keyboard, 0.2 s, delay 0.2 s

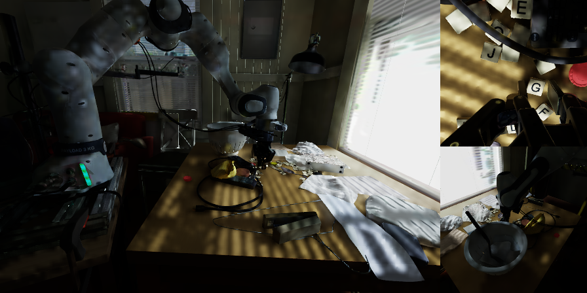R 195 311 759, 0 100 0, -40 0 92, 30. Camera 324, 0 28 96, 100 -2 0

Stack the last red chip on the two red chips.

> d1 r11 w2 z12
